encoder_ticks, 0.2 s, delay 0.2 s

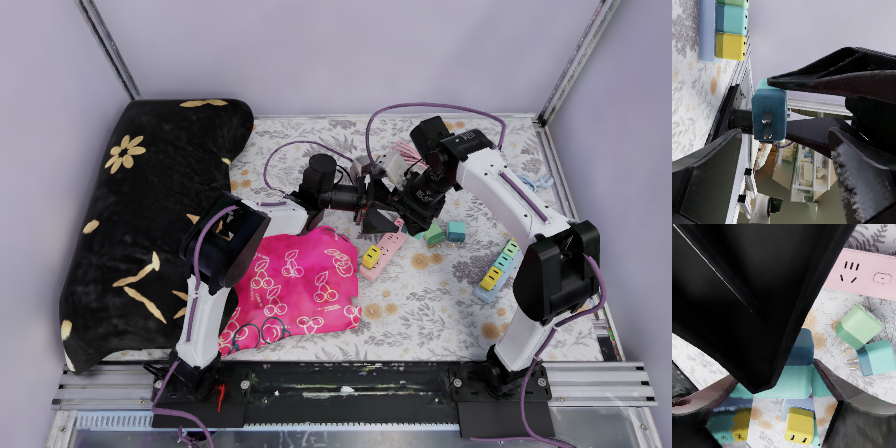R joints 23 100 90 -68 -18 -36, 301 -139 163, 7 36 -93, 88 -46 -11, 41. L joints -34 123 71 39 59 -86, 315 -103 165, -6 -99 -13, 8 -13 99, 69. Camera -178 19 964, 51 1 -86, 0 -100 -1
2309,3187,3071,1279,1843,1641,41,1664,3443,2857,2497,2718,1068,69

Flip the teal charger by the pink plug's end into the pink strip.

2329,3202,3119,1261,1833,1667,26,1664,3444,2862,2490,2723,1071,55
